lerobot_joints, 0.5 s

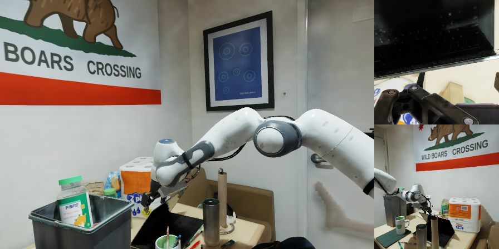R joints 6 51 -3 -71 -6 142 12, 837 36 166, 33 -7 -94, 12 99 -3, 89. Camera 128 694 601, 61 -79 -5, -80 -61 -3
{"j1.pos": 5.6, "j2.pos": 50.8, "j3.pos": -3.3, "j4.pos": -71.5, "j5.pos": -5.6, "j6.pos": 141.9, "j7.pos": 12.2, "grip.pos": 100}

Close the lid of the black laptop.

{"j1.pos": 2.2, "j2.pos": 50.0, "j3.pos": 0.2, "j4.pos": -79.3, "j5.pos": -2.7, "j6.pos": 139.7, "j7.pos": 7.5, "grip.pos": 100}
